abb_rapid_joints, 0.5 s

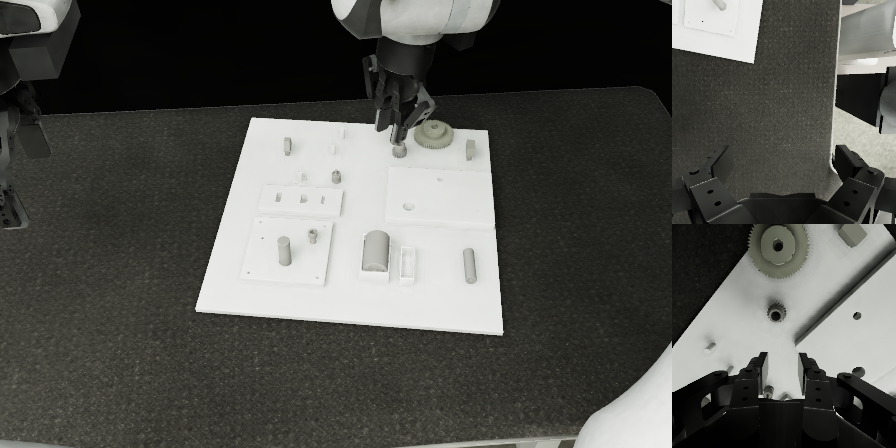R joints 1 31 10 -107 2 137 21, 624 -116 87, -2 11 -99, -84 -53 -4, 27. L joints 1 -40 1 -154 0 111 46, 323 255 296, -4 -1 -100, -100 -1 4, 85. Camera -124 14 706, 67 -4 -74, -8 -100 -1
T_ROB_R: MoveAbsJ [0.9,30.9,10.3,-107.2,1.9,137.2,20.9], vmax, fine, tool0;
T_ROB_R: g_MoveTo 27.4;
T_ROB_L: MoveAbsJ [0.7,-39.9,0.7,-153.7,-0.4,111.4,45.9], vmax, fine, tool0;
T_ROB_L: g_MoveTo 84.9;

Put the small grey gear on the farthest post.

T_ROB_R: MoveAbsJ [4.0,35.6,6.5,-101.8,-4.7,136.4,22.9], vmax, fine, tool0;
T_ROB_R: g_MoveTo 27.2;
